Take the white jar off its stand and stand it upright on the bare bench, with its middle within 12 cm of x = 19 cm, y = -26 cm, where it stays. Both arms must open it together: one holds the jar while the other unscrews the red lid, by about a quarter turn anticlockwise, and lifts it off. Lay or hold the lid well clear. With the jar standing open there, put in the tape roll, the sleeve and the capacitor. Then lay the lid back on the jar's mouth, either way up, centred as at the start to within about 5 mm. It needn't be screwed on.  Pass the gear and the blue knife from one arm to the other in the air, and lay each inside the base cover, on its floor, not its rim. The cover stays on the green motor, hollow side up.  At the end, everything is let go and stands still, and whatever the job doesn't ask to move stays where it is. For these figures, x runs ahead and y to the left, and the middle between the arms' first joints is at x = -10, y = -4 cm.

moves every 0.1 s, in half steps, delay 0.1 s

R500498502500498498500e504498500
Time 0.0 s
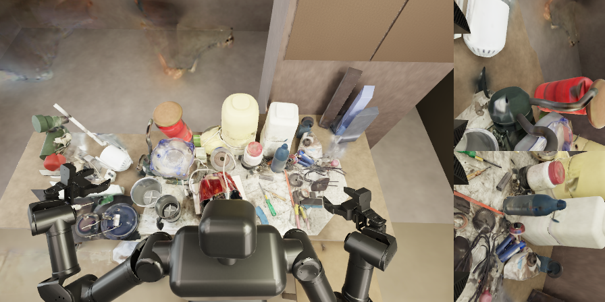C561 R612751336470556577592498538094e603757228 L368757358541559570587497452095e380738243

R502492510502496490500e512490501
R507486520501490482500e526480505
R505480528503484472500e540468508
R502474538502478464500e549458512
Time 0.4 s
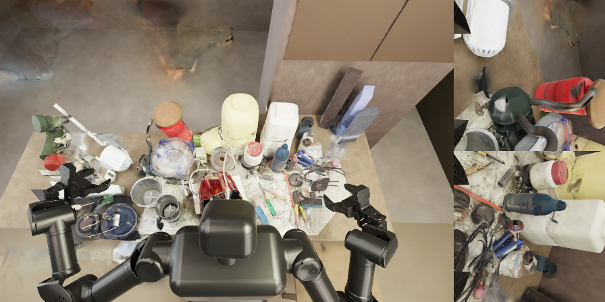C561 R612748339471558576589488543094e607754229 L368757358541559570587497452095e380738243

R494472546502472458500e559448521
R483470555504466454500e563440527
R469472560504460450500e564432535
R451478564503452446500e566424547
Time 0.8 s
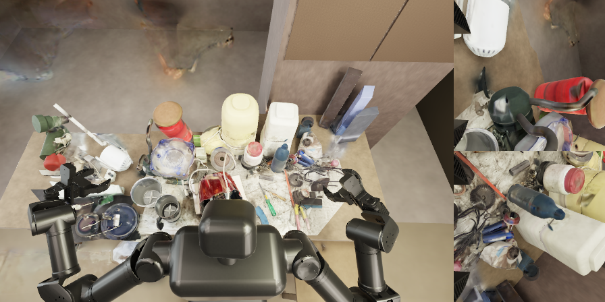C561 R610742349475564572569460560094e618743234 L368757358541559570587497452095e380738243

R431490565501444442500e563420559
R413504560501438442500e557416571
R394520551499432444500e548416582
R384538540497428444500e540418594
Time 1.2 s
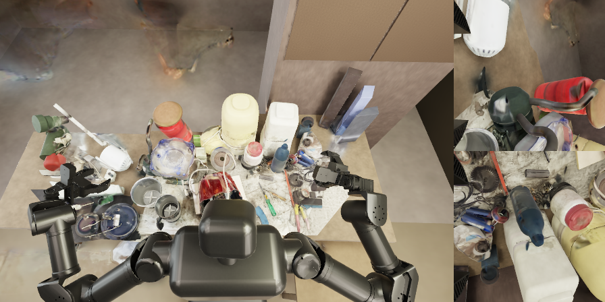C561 R594739362475573564516438577094e630727247 L368757358541559570587497452095e380738243

R373556522495422446500e529420605
R370574502494418448500e515428611
R373590480492416450500e503436616
R382600460488414455500e492446619
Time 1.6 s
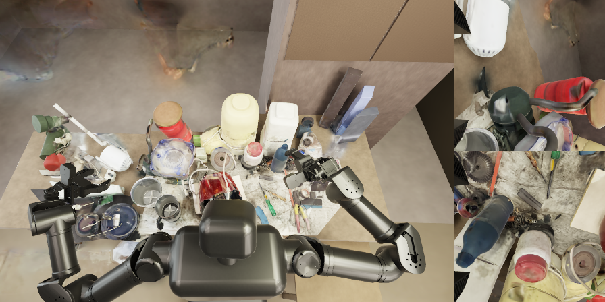C561 R568751366474584547448447567094e635711269 L368757358541559570587497452095e380738243

R395604443486414459500e480458619
R415604430486418461500e469466616
R432602419486420465500e461474608
R448596412487422469500e455484600
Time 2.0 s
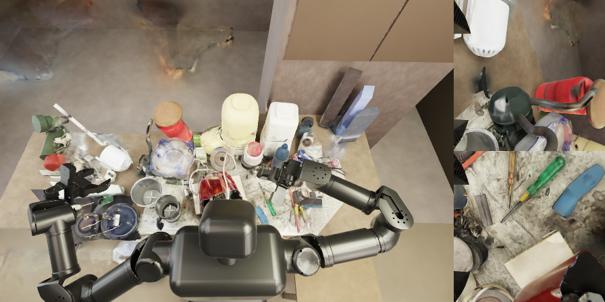C561 R547772353480595525406474522094e631702293 L368757358541559570587497452095e380738243

R466588414485428471500e452494590
R480576419485436475500e450500580
R491564430487444479500e453504568
R499552440489450482500e457506556
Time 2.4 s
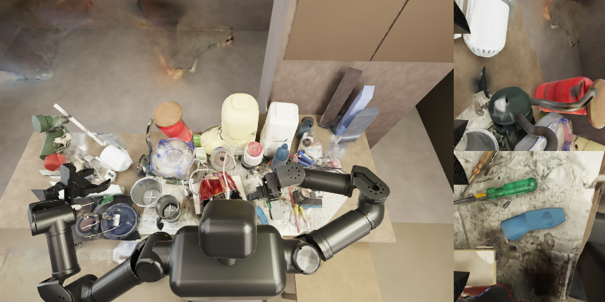C561 R541789336491599507404493474094e621701311 L368757358541559570587497452095e380738243

R502542452491460486500e464506544
R502530466494472490500e471506531
R503516480496484494500e483504519
R502506494498494498500e492502508
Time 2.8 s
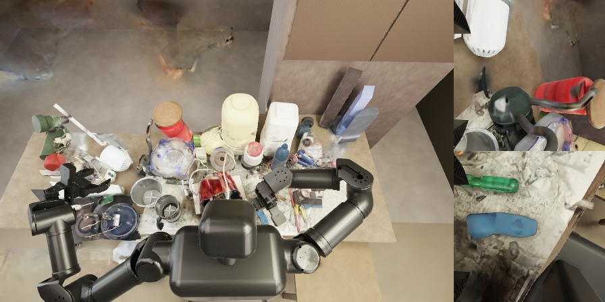C561 R541796327499600501413500450094e615701319 L368757358541559570587497452095e380738243

hold
hold
hold
hold
R502514500500500500460
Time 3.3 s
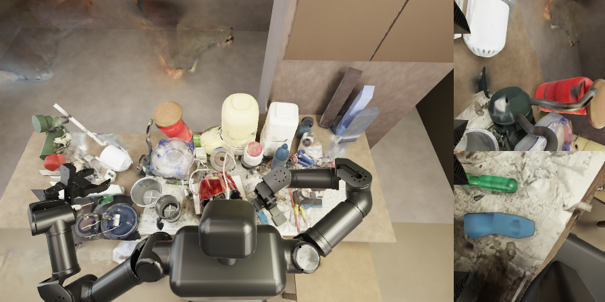C561 R541796327500600500414500449094e614702319 L368757358541559570587497452095e380738243

R504524500500502500460
R506530500498502498465
R504522500498502500482
R502522500
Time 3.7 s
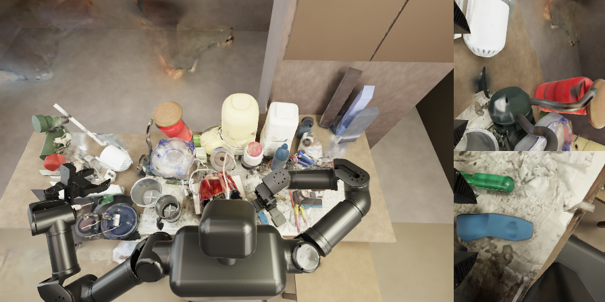C561 R542801327500600500414500449057e614704320 L368757358541559570587497452095e380738243

R500526500
R500528500
R500526498
R500514498500500498466
